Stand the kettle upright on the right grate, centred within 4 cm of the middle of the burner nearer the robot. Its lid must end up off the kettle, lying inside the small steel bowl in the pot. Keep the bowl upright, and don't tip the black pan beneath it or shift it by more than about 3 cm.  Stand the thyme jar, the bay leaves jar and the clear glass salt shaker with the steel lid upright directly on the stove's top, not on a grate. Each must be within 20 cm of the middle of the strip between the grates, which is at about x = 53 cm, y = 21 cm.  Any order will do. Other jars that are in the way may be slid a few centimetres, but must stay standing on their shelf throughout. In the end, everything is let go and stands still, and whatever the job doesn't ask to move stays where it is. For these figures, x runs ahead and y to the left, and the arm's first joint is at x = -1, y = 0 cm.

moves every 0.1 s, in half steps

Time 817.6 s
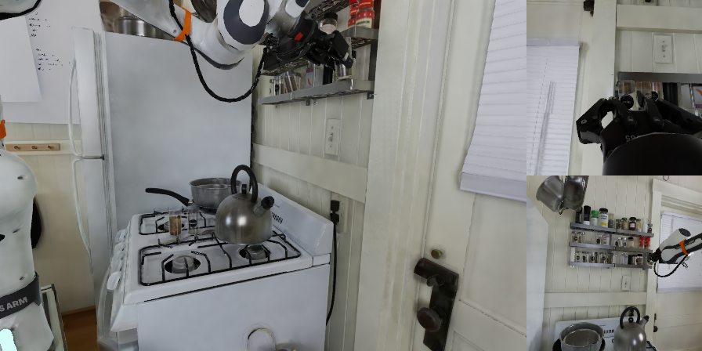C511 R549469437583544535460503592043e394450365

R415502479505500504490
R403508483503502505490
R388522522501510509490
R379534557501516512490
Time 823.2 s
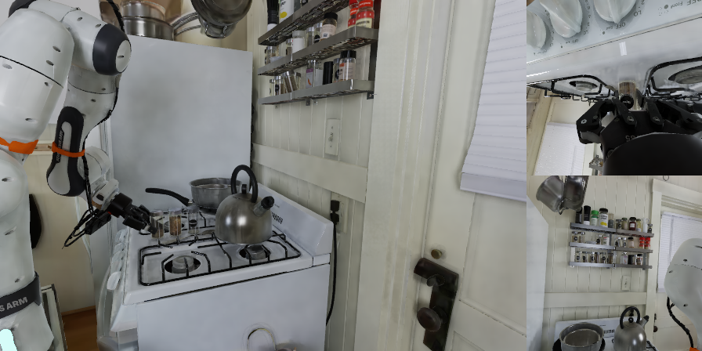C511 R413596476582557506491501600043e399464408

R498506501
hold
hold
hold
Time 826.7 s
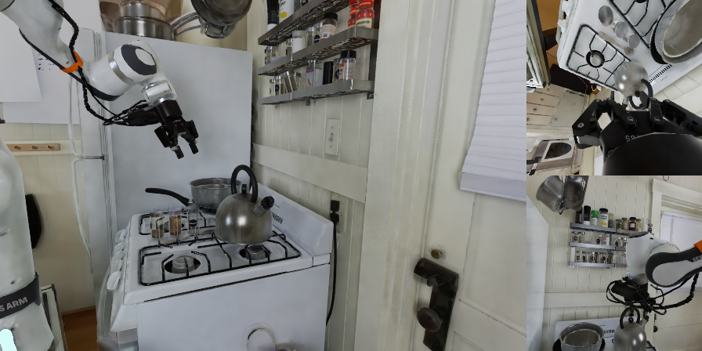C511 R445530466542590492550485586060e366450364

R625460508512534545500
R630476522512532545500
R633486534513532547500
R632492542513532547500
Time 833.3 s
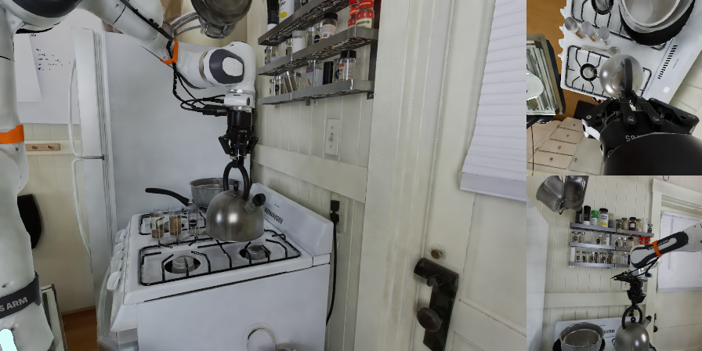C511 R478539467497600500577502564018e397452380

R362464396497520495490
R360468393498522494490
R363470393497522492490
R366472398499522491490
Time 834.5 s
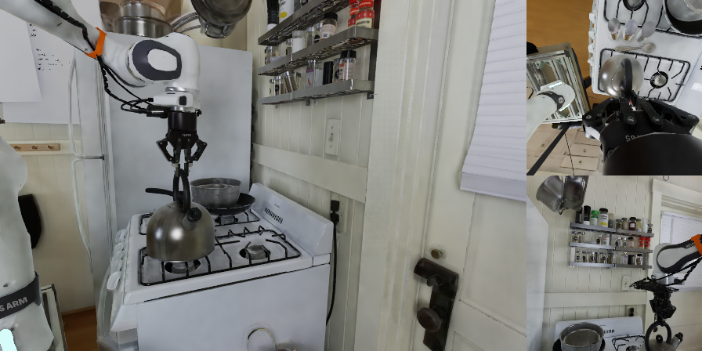C511 R444542441497600499585503553018e360452359

R498504504503508493490
R494502502501508494490
R493500500501506494490
R493500500499506496490
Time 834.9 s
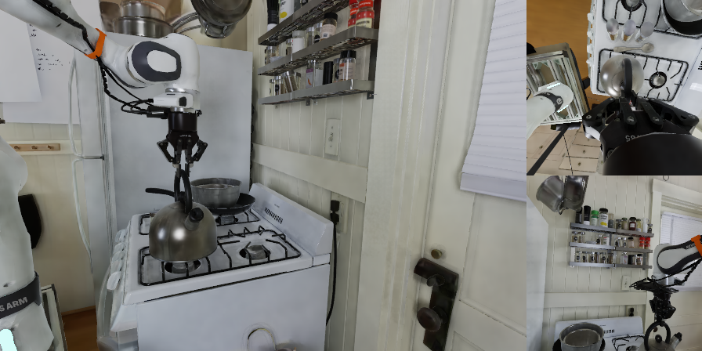C511 R444543441498600500585502553018e360452359

R493500500499506496490
R493500500499506496490
R493500500499506496490
R493500500499506496490
R493500500499504496490
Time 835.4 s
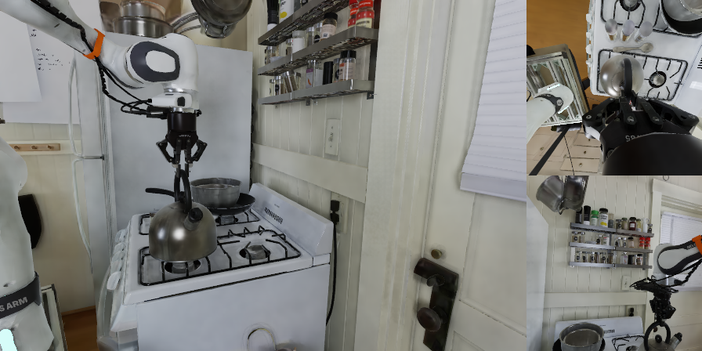C511 R444543442499600500586501551018e359452358

R494500499
hold
hold
hold
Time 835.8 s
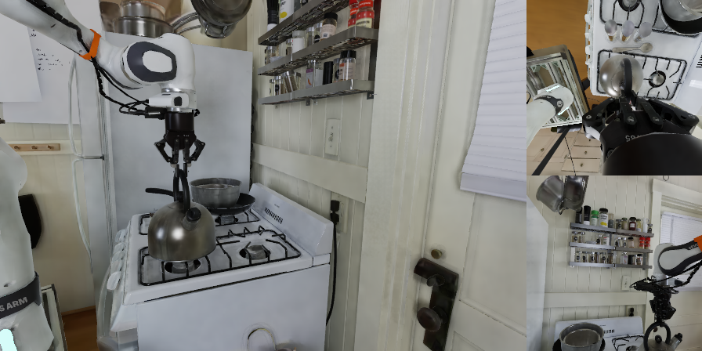C511 R443543442500600500586500550018e358452358

R502500496
R502500496
R502500496498500501530
R502500496498500501530
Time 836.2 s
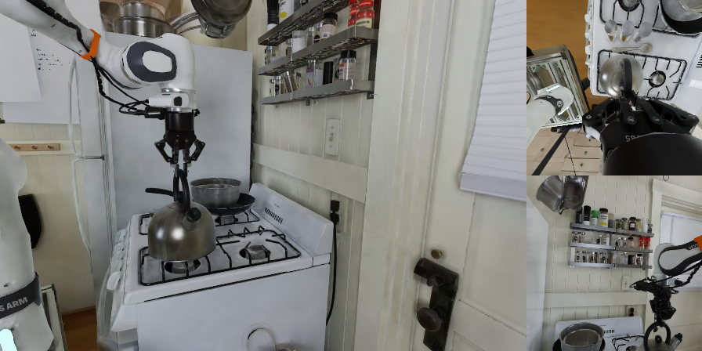C511 R443543442500600500586500550022e358452358

R502500496498500501530
R503500498498500501520
R502500499498500501511
hold
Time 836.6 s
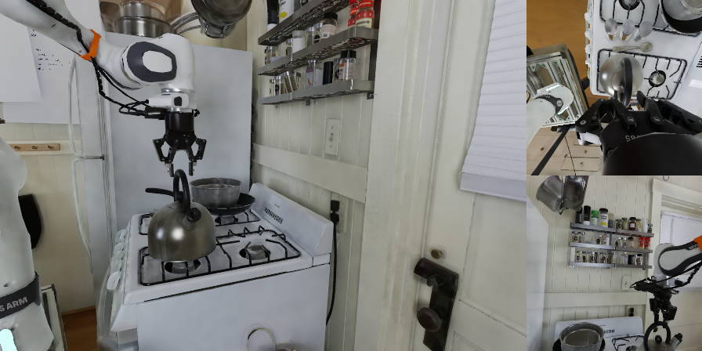C511 R443543441501600500586500550048e358452358

hold
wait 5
R503498500
R504472502501496504500
R502446503504490509500
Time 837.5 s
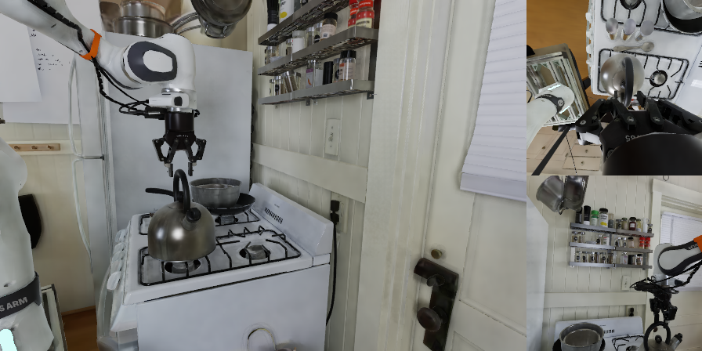C511 R443542441499600499586501550048e359452358

R509436506507478517500
R515438511511468526500
R525460522515454539500
R531480534517444549500
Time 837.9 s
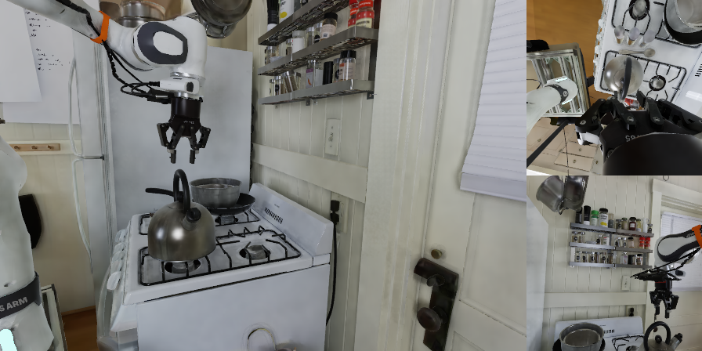C511 R445533440489599501578509562048e365451359

R539494541520436557500
R545502547521432561500
R548502552522430563500
R550500555523430562500
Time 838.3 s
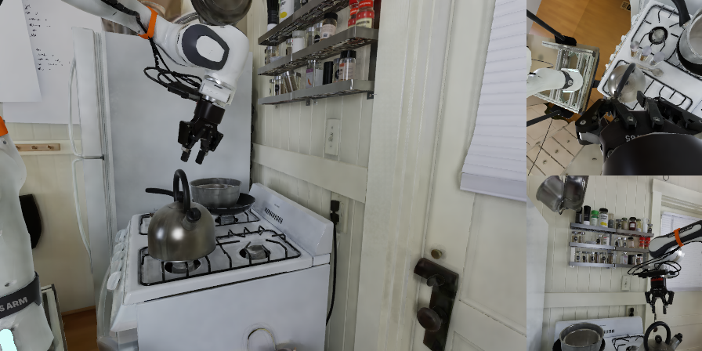C511 R450533442461592500551522583048e384450369

R549500553523430562500
R548500552523430562500
R539512546524432559500
R532524539525432561500
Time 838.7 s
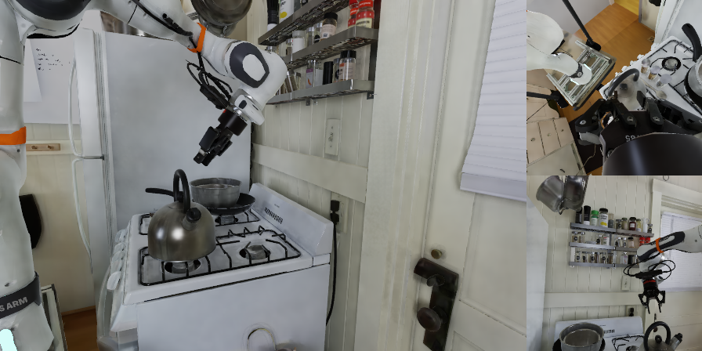C511 R455534446437577489513525596048e407456383

R517544527525432561500
R504558519525434561500
R495568513526436558500
R493570507523438554500
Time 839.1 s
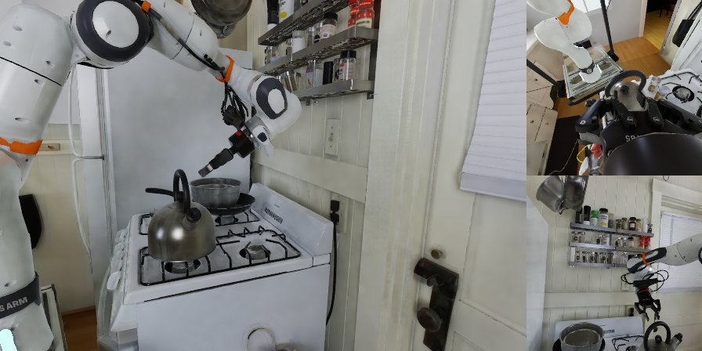C511 R454543446423557472476514596048e424468394

R495556506521448544500
R497542507518458533500
R503520508515474521500
R506504508512484511500
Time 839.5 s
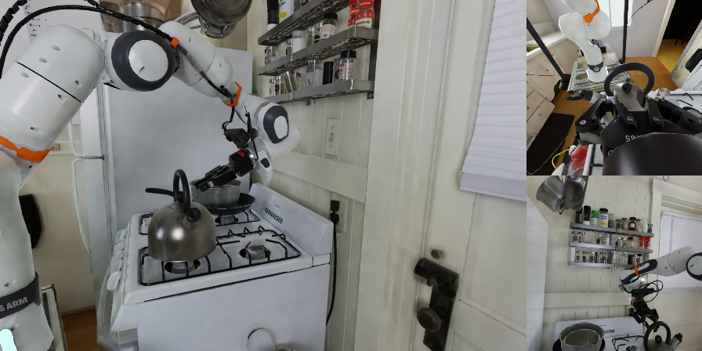C511 R453551445420545460457504590048e432477400

R506492508511492505500
R506490508509494503500
R503490508508496501500
R502494506508496501500
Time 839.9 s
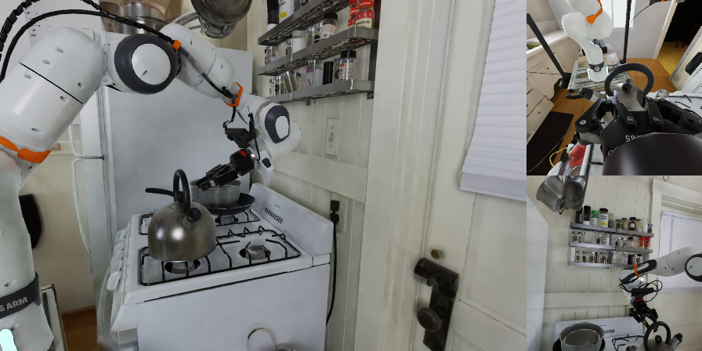C511 R453550446420545460456501590048e432478401

R501498504506498501500
hold
hold
hold
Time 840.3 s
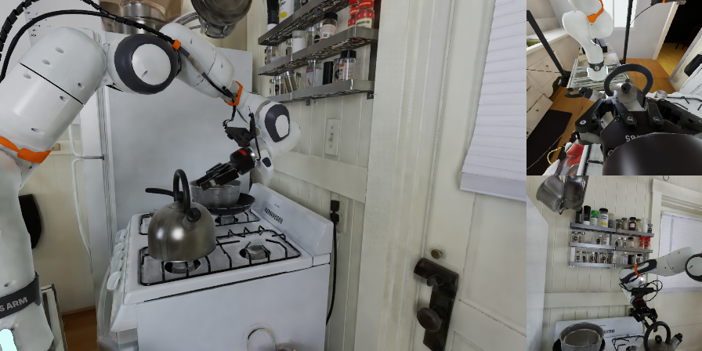C511 R453550446420545460455499589048e432478400

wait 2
R479512495
R459524490
R444532486
R436534481
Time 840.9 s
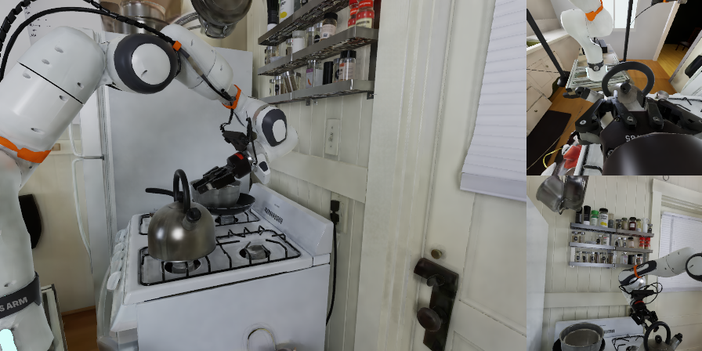C511 R450553446420544459454499589048e432477400

R437526476
R439520472
R443516471
R445516470504502495500
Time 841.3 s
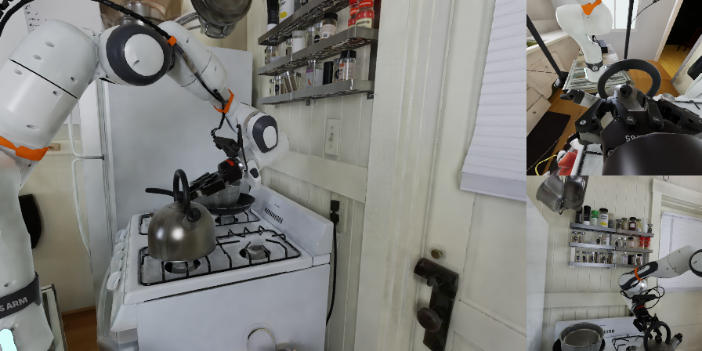C511 R444557444420543458453500588048e429474399

R457510476504504495500
R467504481502504496500
R476500487502504496500
R484500491502504496500
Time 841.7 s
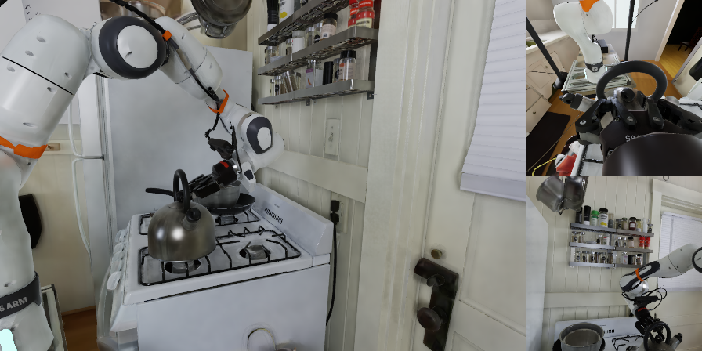C511 R440558442421544458453500588048e427471398

R485500493504504495500
R487500495505504497500
R487498495
R491496497
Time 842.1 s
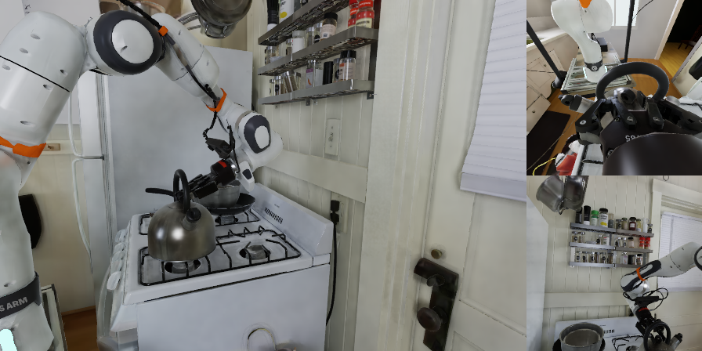C511 R439558441421546459454500589048e425470397

R494498499
hold
hold
hold
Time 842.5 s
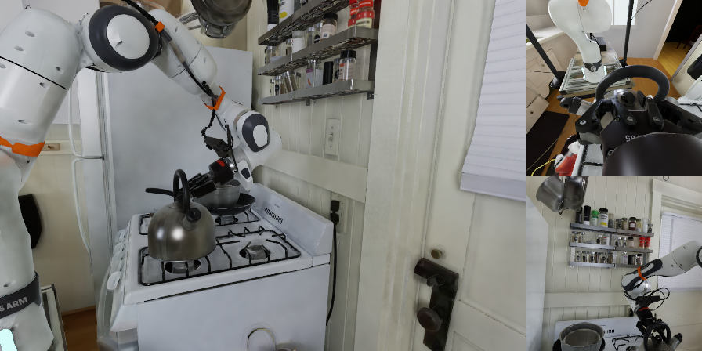C511 R438558441421546460455499589048e424469396

hold
hold
hold
hold
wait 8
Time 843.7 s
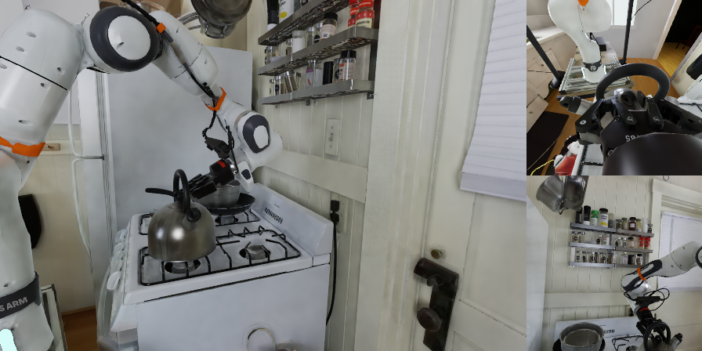C511 R439558441420546460455499589048e425469396

hold
hold
hold
R498496497
R498496497
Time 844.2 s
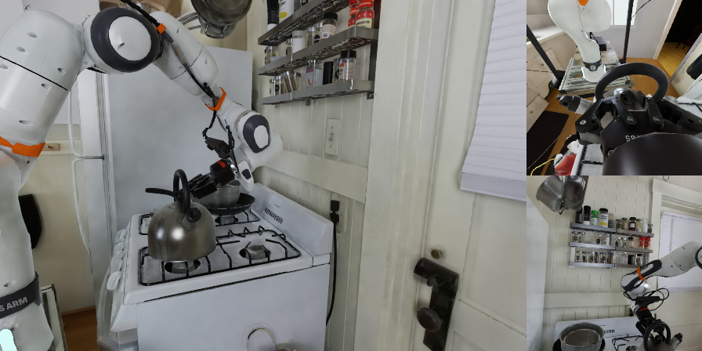C511 R439558441421546460455499589048e425469396

R498496497498500501460
R498498497498500501460
R499498498497500500460
R499498498497500500466
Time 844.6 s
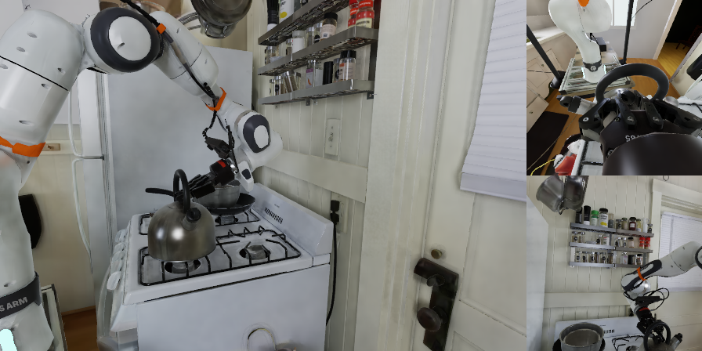C511 R439558441420546460455499589032e425469396

R499498498497500500467
R499498498497500500467
R499498498497500500467
hold
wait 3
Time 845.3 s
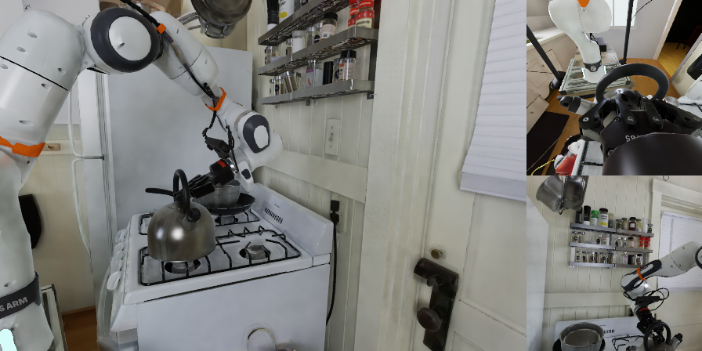C511 R439558441420545460455499589032e425469396

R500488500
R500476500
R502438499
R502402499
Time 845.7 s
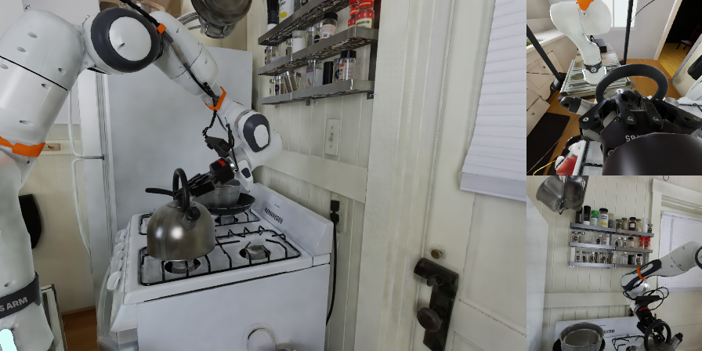C511 R439556441420544459454500589032e424469396

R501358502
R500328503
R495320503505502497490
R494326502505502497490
